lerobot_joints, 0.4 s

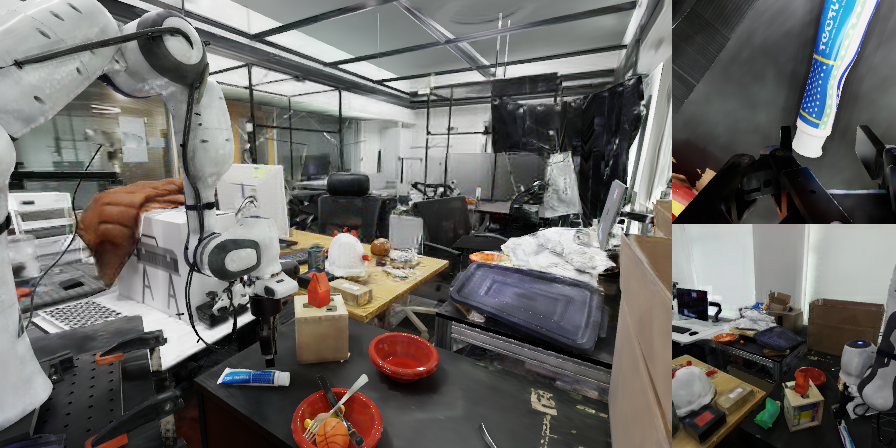R joints 29 46 -9 -133 14 177 37, 445 111 74, 0 -9 -100, 48 87 -8, 50. Camera 173 -567 551, 56 81 -20, 82 -57 -1
{"j1.pos": 28.8, "j2.pos": 45.8, "j3.pos": -9.2, "j4.pos": -132.9, "j5.pos": 13.6, "j6.pos": 177.0, "j7.pos": 36.8, "grip.pos": 58}

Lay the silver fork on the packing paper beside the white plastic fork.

{"j1.pos": 33.2, "j2.pos": 44.1, "j3.pos": -25.3, "j4.pos": -128.2, "j5.pos": -2.7, "j6.pos": 169.3, "j7.pos": 22.1, "grip.pos": 46}
